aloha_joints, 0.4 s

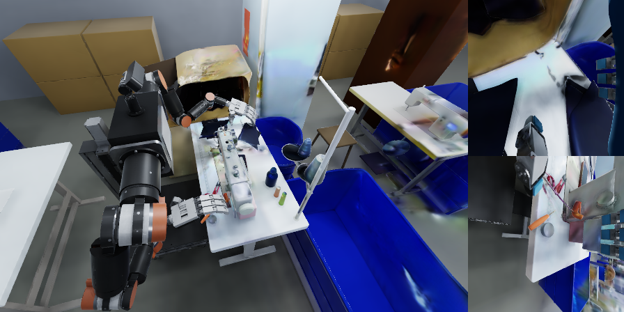R joints 71 -66 13 95 -122 -84 -67, 186 -272 83, 32 8 -94, -84 47 -25, 142, tips -102 -34 150, -164 -201 127, -134 -218 125, -105 -237 123. L joints -102 -92 -124 92 -55 -64 -93, 567 422 60, -6 36 -93, 100 8 -4, 141, tips -104 36 147, -155 202 129, -124 217 129, -92 231 129. Camera 230 -777 1038, 16 65 -74, 97 -24 0
[-1.787, -1.603, -2.166, 1.612, -0.952, -1.119, -1.619, 0.97, -0.104, 0.036, 0.147, -0.155, 0.202, 0.129, -0.124, 0.217, 0.129, -0.092, 0.231, 0.129, 1.240, -1.148, 0.228, 1.651, -2.123, -1.469, -1.168, 1.00, -0.102, -0.034, 0.150, -0.164, -0.201, 0.127, -0.134, -0.218, 0.125, -0.105, -0.237, 0.123]

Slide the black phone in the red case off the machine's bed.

[-1.908, -1.633, -2.117, 1.493, -0.780, -1.004, -1.624, 0.98, -0.104, 0.036, 0.147, -0.155, 0.202, 0.129, -0.124, 0.217, 0.129, -0.092, 0.230, 0.129, 1.254, -1.126, 0.209, 1.725, -2.094, -1.310, -1.257, 1.00, -0.102, -0.034, 0.150, -0.164, -0.201, 0.127, -0.135, -0.219, 0.125, -0.105, -0.237, 0.123]
